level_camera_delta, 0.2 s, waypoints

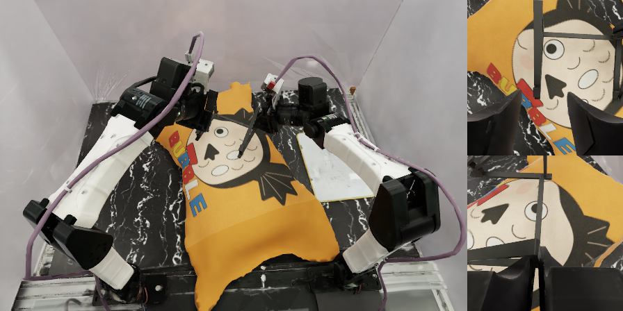R 60 601 515, -87 32 37, 40 2 92, 5. L -90 533 472, 28 65 71, 93 1 -38, 52. Camera 841, 0 84 55, 100 0 0

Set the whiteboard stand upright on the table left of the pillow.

R501498488500497500495 L501500499499500500499
